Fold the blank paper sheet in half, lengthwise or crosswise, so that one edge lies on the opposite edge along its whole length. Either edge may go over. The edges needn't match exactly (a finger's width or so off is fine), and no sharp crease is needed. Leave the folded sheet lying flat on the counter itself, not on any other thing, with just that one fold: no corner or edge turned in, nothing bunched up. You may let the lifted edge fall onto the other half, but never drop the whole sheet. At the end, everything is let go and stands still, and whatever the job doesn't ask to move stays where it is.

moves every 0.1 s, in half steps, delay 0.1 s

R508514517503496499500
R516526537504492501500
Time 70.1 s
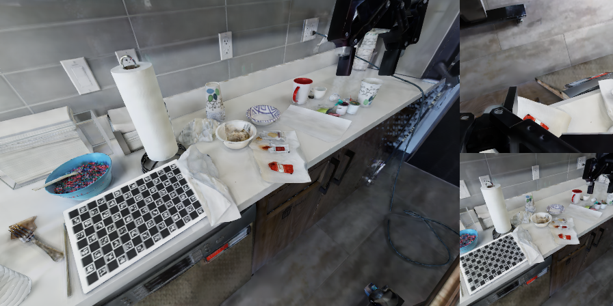C540 R553528327495595470405486471088e633463257

R528548567509486501492
R539564593512482501492
R551582618514478500487
R558592633516474501494
R561600639518472502488
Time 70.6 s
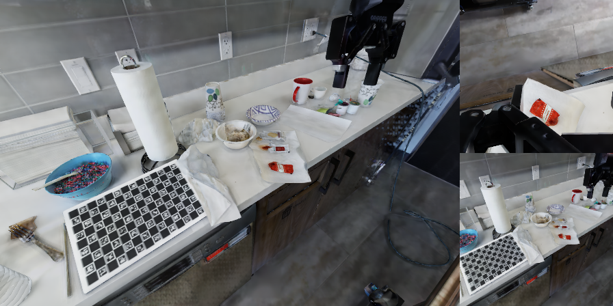C540 R559539342497597476409487461073e630464262

R561602642518470502494
R561600642519470501488
R560598644519468501493
R560598644519468501487
R560598644519468501491
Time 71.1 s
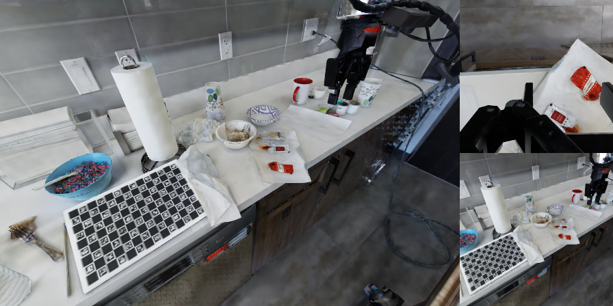C540 R570558368499599486417491445059e626465274

R560594641517470499488
R558590637518470498495
R548576623516474498492
R540562613516476498500
R528544591511480498494
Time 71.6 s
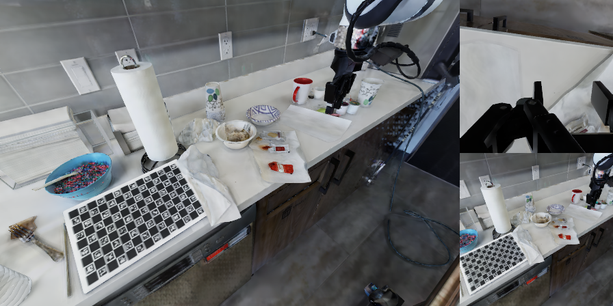C540 R580576389499600496427496432043e621468286

R522530575508484498500
R513514552507488497500
R509502537506492499500
R507496526506494499500
R506492521504496498500
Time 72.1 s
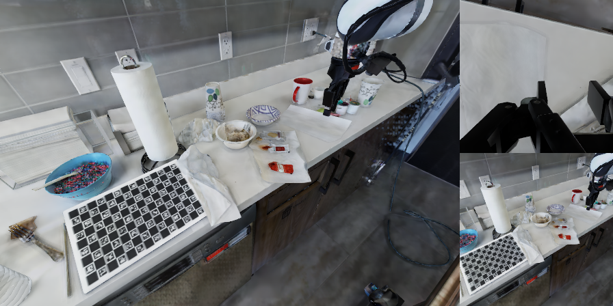C540 R582581396499600498431498428041e620471292

R507492519
R508494517
R507496514
R505500511
R503502507
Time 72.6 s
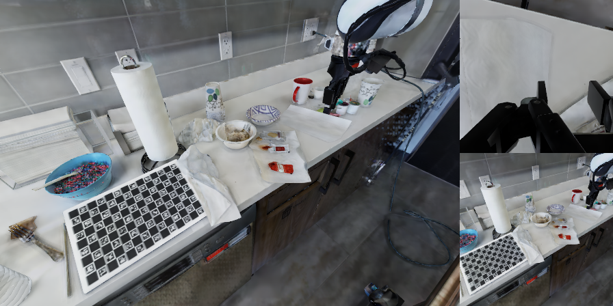C540 R583579398500600500431500427041e619471292

hold
hold
hold
hold
hold
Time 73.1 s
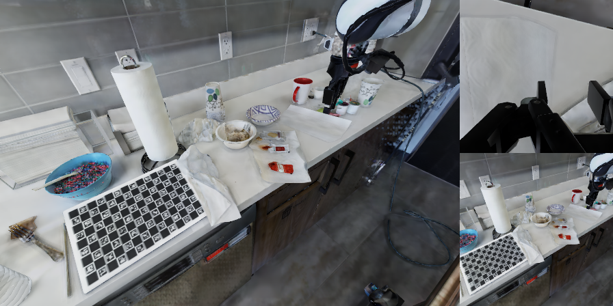C540 R583580399500600500432500427041e619472294

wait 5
R492522504
R484546513
R473578526
R462606535
R456616538
R453618538
R460602531
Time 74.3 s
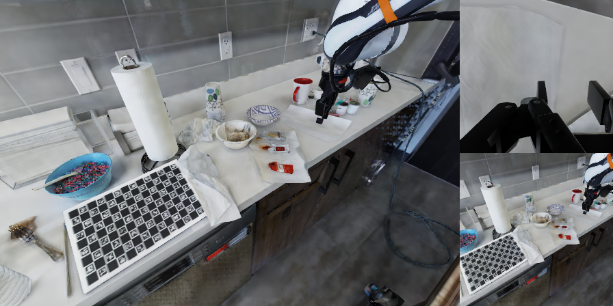C540 R580596403502600500433501426041e615477301

R470588523
R478564514501504506500
R483546508501504506500
R484534502501504506500
R486530500501504506500
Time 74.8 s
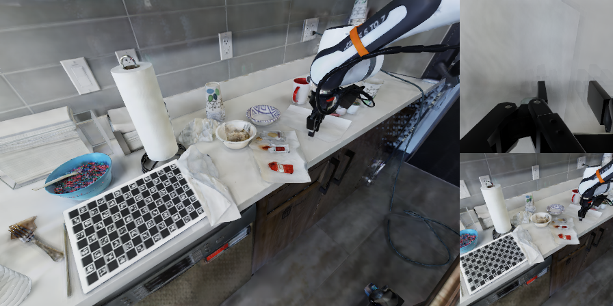C540 R578608405503600500433502425041e611483308

R487522498501504506500
R485516497500504507500
R485512497500504507500
R485512497500504507500
R486512496498504506500
R486512496499504504500
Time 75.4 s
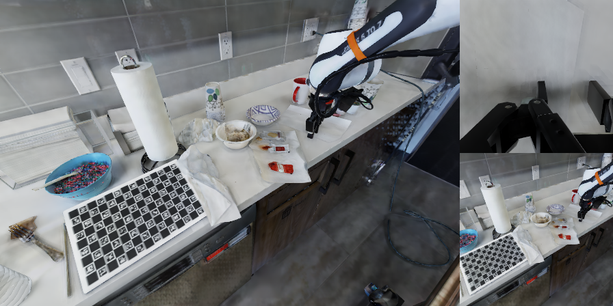C540 R578610406502600500433501426041e611484309

R489512495
R491512496
R492510494
R493510496
R494510494
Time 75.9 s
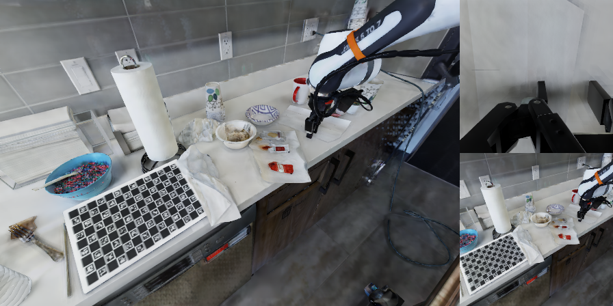C540 R577610406501600500432501427042e611484309

R494510494
R494510494
R494510494
R494510494
R494510494
R494510494
R496510495
R498506492499500502489
R499504490499500502489
R501504488499500502461
R497506483497500501469
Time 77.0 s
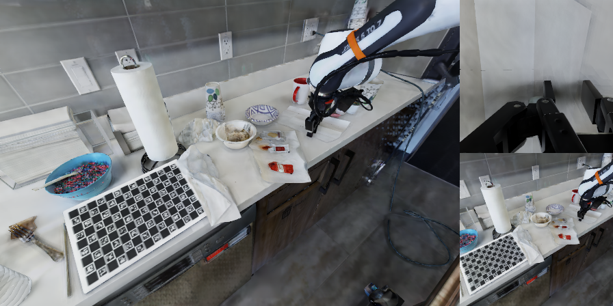C540 R578610407500600501432501427030e611484309

R497506483497500501470
R503508485497500498480
R512508489497500498489
R514508490497500498491
R514508490497500498491
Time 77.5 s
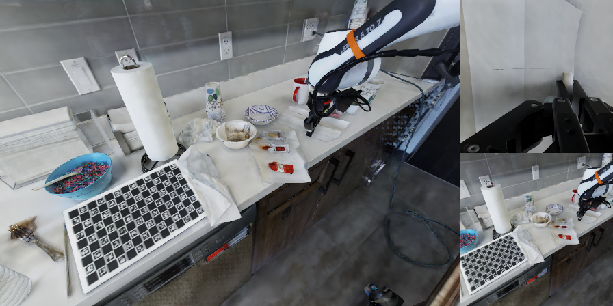C540 R575610406499600501432500427009e611483309

R514508490497500498491
R514508490
R513506492
R513508492
R513508492
R520490477
R528474466
R533446457
R537420448
R539390466
R541362489497498501491
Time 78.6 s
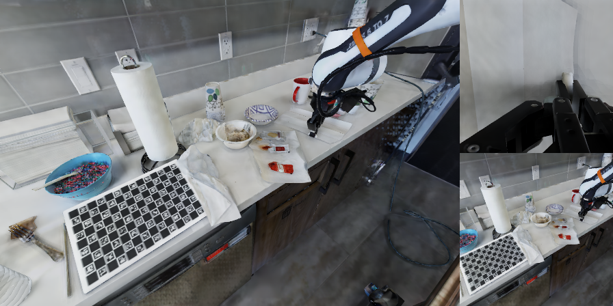C540 R578607402499600500431499428009e613481306

R545352518495498504491
R551356539491498506491
R558380565489498509491
R560406583485498512491
R564440595485496512491
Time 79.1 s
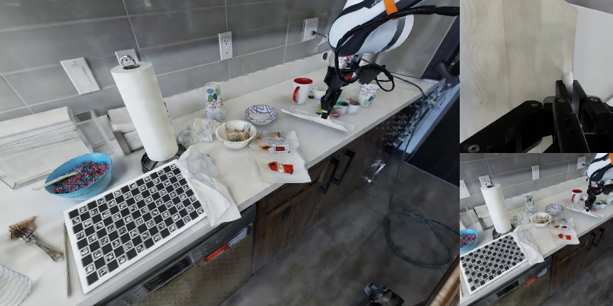C540 R587587408494600495431493428009e618478304

R562466606485496512491
R554500606486496510491
R547520603486496510491
R533534587487496508491
R523540573491496506491
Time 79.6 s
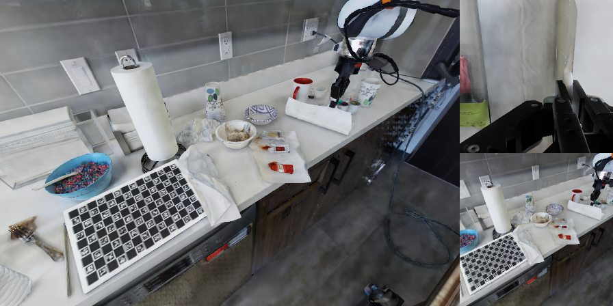C540 R599590423487598488432482429009e621487316

R514540555493496503491
R507532543
R502506530
R497484522
R496468517
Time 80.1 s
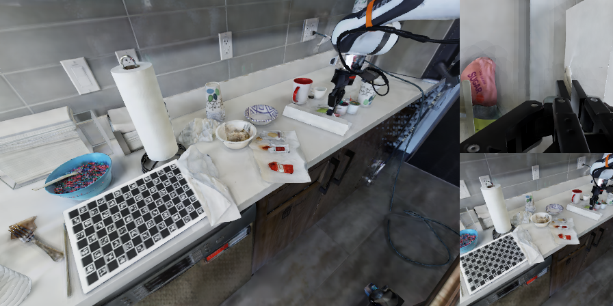C540 R602602429486598485432479429009e622497325

R497460512
R498460511
R498466506
R501478503
R503492499
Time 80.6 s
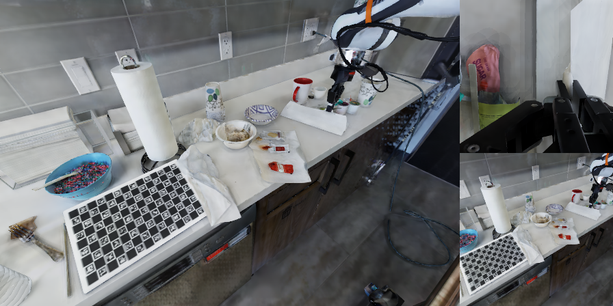C540 R601597431486598485433479429009e622498326

hold
R502504497
R501504498
R501504498
R501504498
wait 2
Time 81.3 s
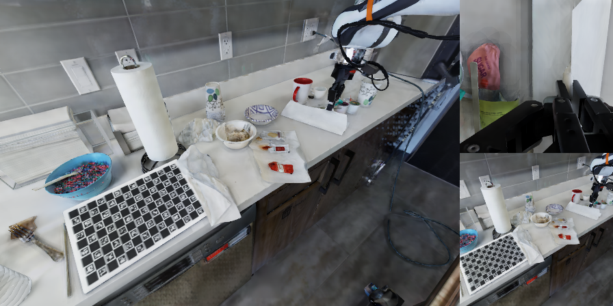C540 R601596430486598484433479428009e622498326

hold
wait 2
R500500500500500500517
R500500500500500500517
R500500500500500500517
R500500500500500500509
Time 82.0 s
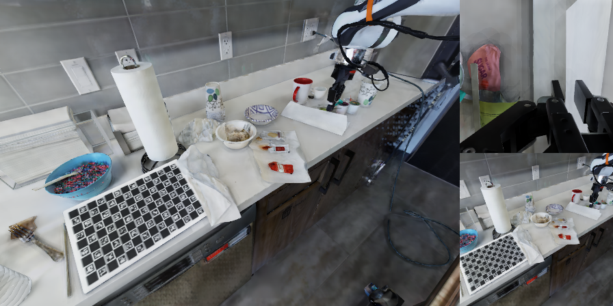C540 R601597430486598484433479429026e622498326

hold
hold
hold
hold
hold
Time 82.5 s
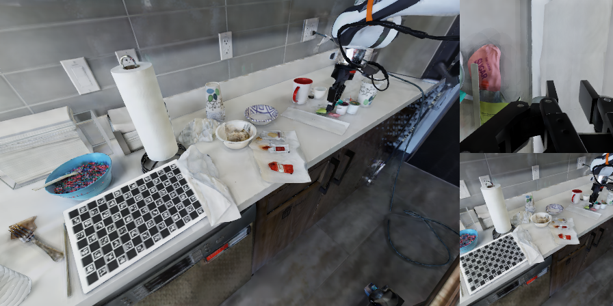C540 R601597430486598484433479429026e622498326

hold
hold
R498478499500500500508
R499454497500500500508
R501428484504500498519
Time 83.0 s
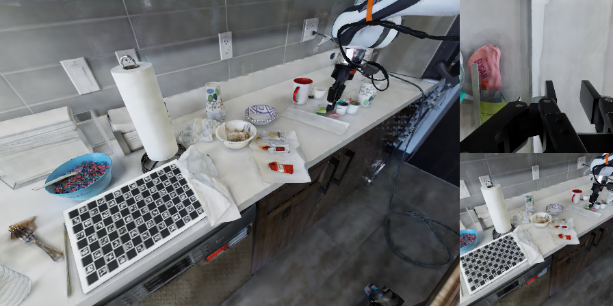C540 R601596431486598484433479429035e622497325

R504406469506500494513
R507398435512500489528
R512400400514500483519
R517408377517502478532
R518416368520504477525
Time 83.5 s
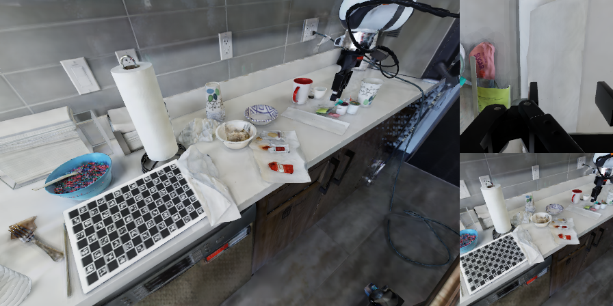C540 R602580424490599490434486427063e622487315

R519432378521504480525
R519446392518502483516
R517468425515502488507
R514484454513502492500
R510496478509504494500
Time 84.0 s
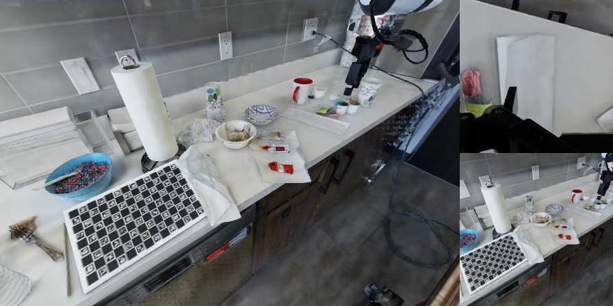C540 R603570408497600497433496426088e623473297

R508500491509504494500
R506500499506504494500
R504498501506502494500
R501494498505502496500
R499494497
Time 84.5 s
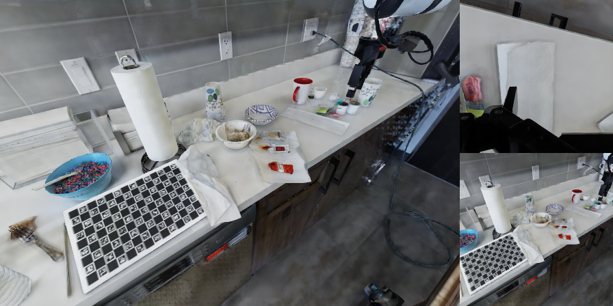C540 R604571407499600499432498427088e624471294

R499494497
R501496498
hold
hold
hold
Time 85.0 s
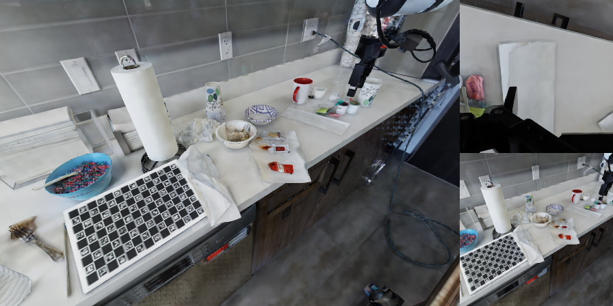C540 R604570406500600500432500427088e624471293

hold
hold
hold
hold
hold
